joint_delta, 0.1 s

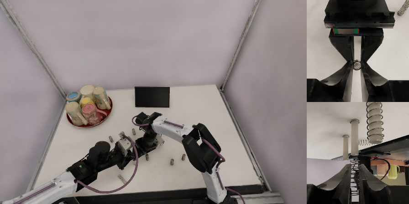R joints 42 117 90 -59 -29 97, 226 49 80, -28 40 -87, -82 -58 0, 14. L joints -45 60 30 3 8 5, 217 60 122, 50 -71 -49, -82 -58 0, 15. Camera -105 -46 859, 66 -1 -75, -5 -100 -3

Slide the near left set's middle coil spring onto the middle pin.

R500500490512499500486 L498504500496495503498
